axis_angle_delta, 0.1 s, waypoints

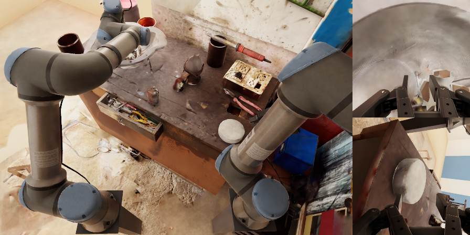R 360 -365 80, -3 87 -50, -2 50 87, 58. L 846 287 158, 38 13 -92, 26 -97 -3, 35. Camera -132 -8 929, 53 0 -85, -1 -100 -1

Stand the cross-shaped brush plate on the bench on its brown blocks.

right position: 0.0 0.0 0.0; rotation: 0.50 0.04 -0.87 0.3; gripper: 5.8
left position: -3.3 -2.6 0.5; rotation: 0.00 0.96 0.28 1.9; gripper: 3.6
